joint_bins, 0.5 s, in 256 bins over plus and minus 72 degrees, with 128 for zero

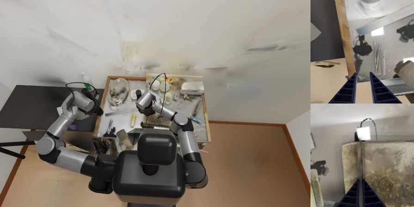R joints -97 -12 62 -50 -73 89 -26, 455 49 42, 17 -1 -99, -9 -100 0, 7. L joints -43 95 -19 -104 94 89 68, 378 386 157, 24 -2 -97, -9 -100 0, 25. Camera -116 -13 1169, 52 1 -86, 5 -100 2

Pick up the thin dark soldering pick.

128 128 129 127 128 127 128 55 128 128 128 128 128 128 128 58
